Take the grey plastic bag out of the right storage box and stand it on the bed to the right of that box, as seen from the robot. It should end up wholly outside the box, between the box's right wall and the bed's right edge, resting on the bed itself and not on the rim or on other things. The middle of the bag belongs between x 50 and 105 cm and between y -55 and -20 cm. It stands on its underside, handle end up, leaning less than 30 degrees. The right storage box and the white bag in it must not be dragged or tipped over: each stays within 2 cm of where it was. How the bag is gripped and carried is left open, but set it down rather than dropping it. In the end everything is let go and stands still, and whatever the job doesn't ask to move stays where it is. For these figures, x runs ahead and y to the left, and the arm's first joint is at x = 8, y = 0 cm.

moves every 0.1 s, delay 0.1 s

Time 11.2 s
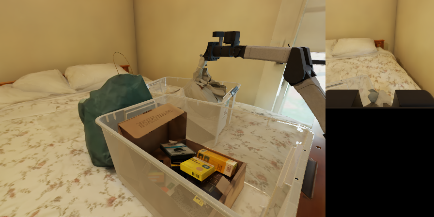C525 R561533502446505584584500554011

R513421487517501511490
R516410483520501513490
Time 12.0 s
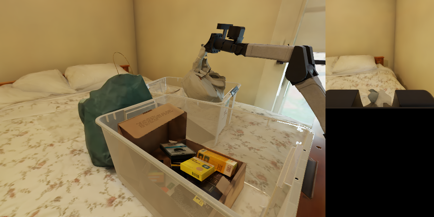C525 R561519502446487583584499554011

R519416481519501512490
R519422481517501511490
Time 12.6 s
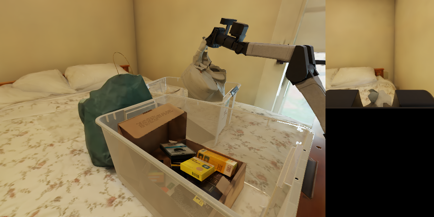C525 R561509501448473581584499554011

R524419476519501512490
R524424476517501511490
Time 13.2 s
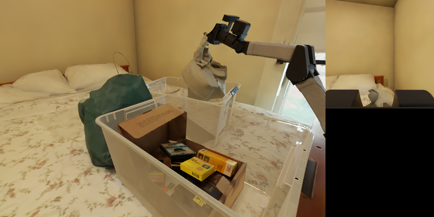C525 R562501500449463578584499554011

R526429476515502510490
R525435477513501509490
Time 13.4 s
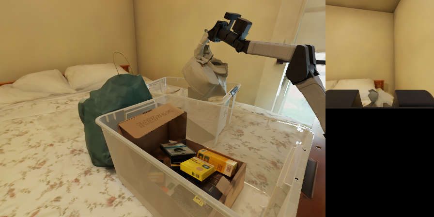C525 R562500500450462578584499554011

R524436478513501508490
R524436477513501508490
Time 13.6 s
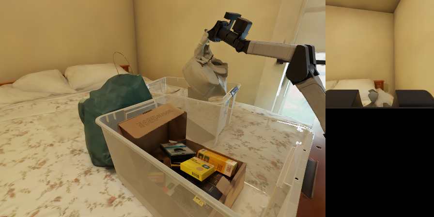C525 R562499500450461577584499554011

R535424471514503508490
R531436474511502507490
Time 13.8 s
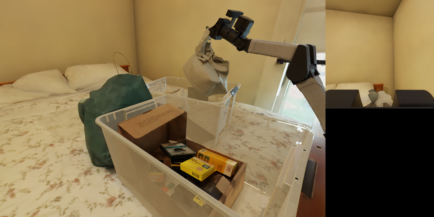C525 R565492498452456576585499553011

R534438473509503506490
R538453482506504503490
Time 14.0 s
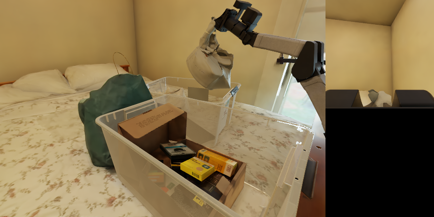C525 R571478493455448573586499552011

R543468492502506501490
R543487507499508499490
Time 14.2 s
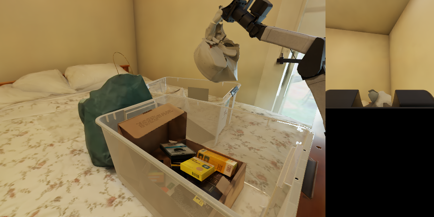C525 R577471490458444572587499550011

R540500517497508499490
R530510520496506498490
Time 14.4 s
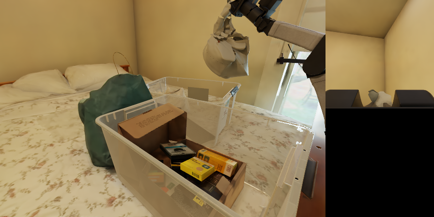C525 R588465490463442573590499544011

R528515522495506498490
R529515522496506498490
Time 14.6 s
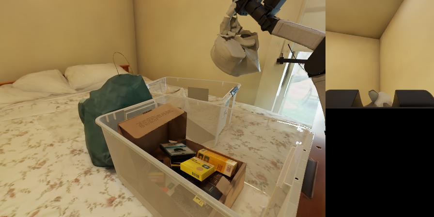C525 R593465492466443575591499541011

R530513521496506498490
R532514521496506498490
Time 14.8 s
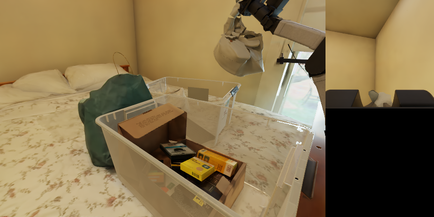C525 R601465496470443577594499535011

R533513520496506499490
R534512519496506499490
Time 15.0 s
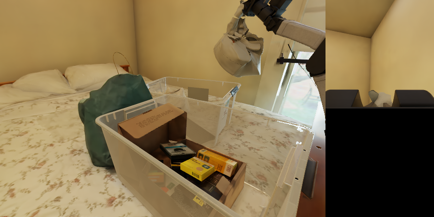C525 R606465498473443578595499532011

R522512515496503499490
R523513514496503499490
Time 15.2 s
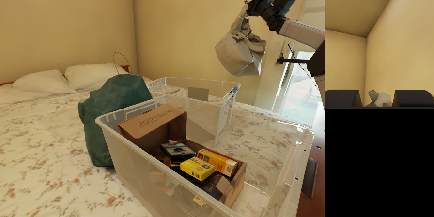C525 R615465500478444580596499526011

R526512514497504499490
R533512516497505499490
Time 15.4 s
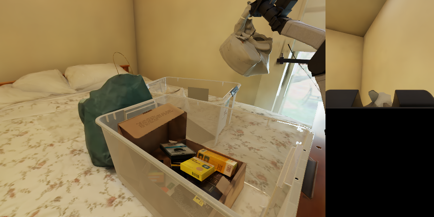C525 R619465501480444580597499524011

R523513514497503500490
R522514514497503500490
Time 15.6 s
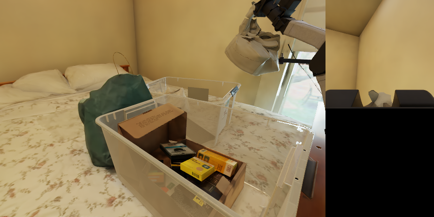C525 R625465503483444581598499520011

R524515515497503500490
R529517517496503500490
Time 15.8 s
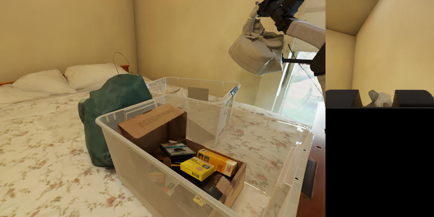C525 R631465503486443581599499516011

R521518517496502500490
R515527523495501500490
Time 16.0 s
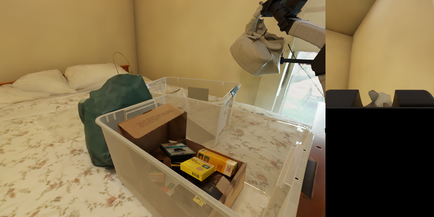C525 R638465504489443582599499512011

R510537531494499499490
R510544537493499499490
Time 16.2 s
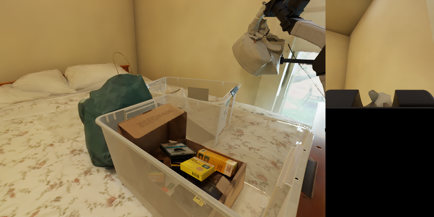C525 R640465504490443581599499512011

R508559546490499499490
R500560546488498500490
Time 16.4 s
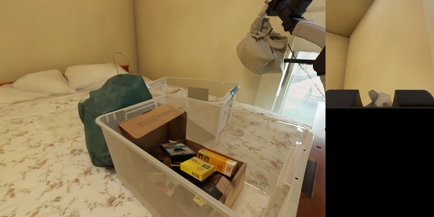C525 R644464505491441580600498510011

R492559543488497500490
R491565547487497499490
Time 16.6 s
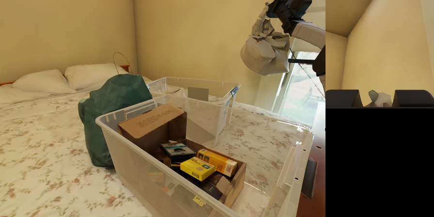C525 R645467507491442581600498510011

R491560542488497499490
R492568548487497499490
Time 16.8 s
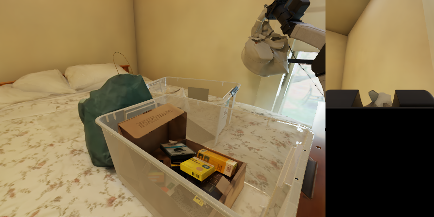C525 R644468508491443582600498510011

R492564544487497499490
R489571545485495499490
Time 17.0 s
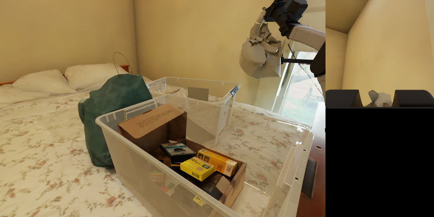C525 R644472511490445583599498510011

R490562539487495499490
R487569540485494499490
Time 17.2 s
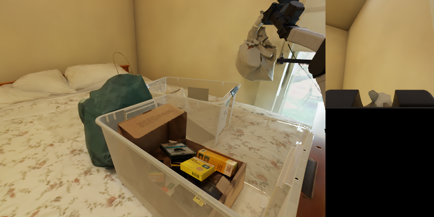C525 R643475513489447584599498512011

R489565538486495499490
R491563536487496500490
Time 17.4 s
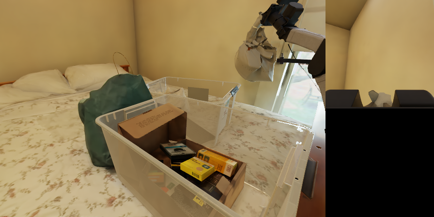C525 R642476513487447584599498514011

R489573540484496499490
R490571539485496500490
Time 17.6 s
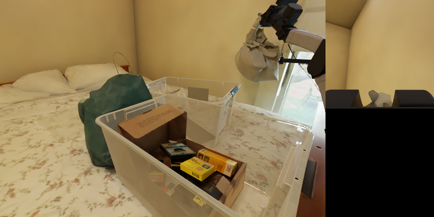C525 R642477514486448584599497514011

R491570538485497500490
R492568538485497500490
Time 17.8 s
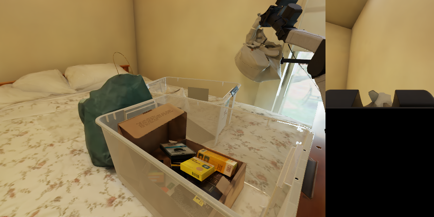C525 R642478515486448584599498515011

R492567536485497500490
R493565535486498500490
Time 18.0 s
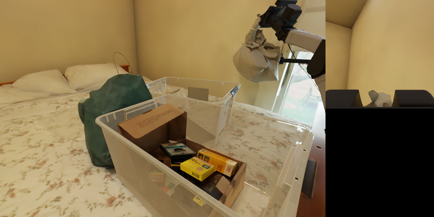C525 R641478515485449585599498516011

R493564535486498500490
R490573537484496499490
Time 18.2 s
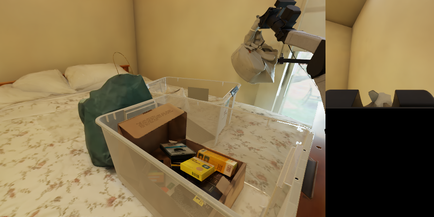C525 R641483517485451586599498516011

R486574533483494498490
R484564524485493497490
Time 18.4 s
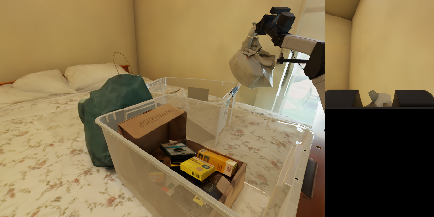C525 R640497523483461590598500519011

R486549513488493497490
R488537506491492497490
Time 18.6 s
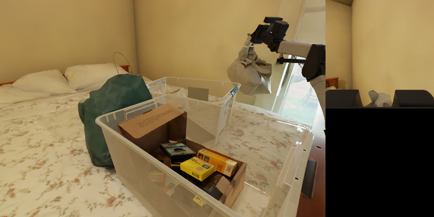C525 R638508527479470593598500522011

R489529503492493498490
R492534503491493497490
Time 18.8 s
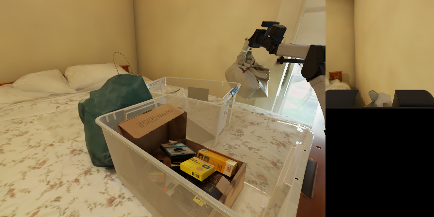C525 R636513527476474594597500525011

R495540503490494497490
R498534503492495497490
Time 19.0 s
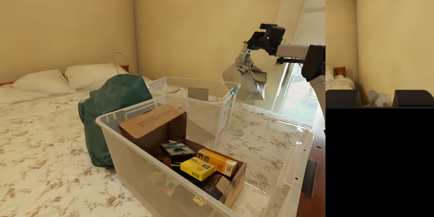C525 R635518527472479594596500529011

R498534505493496498490
R498531508495496498490
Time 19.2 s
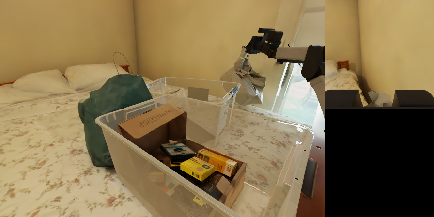C525 R635524527469484594595501531011

R496533511495496498490
R494537514496496498490
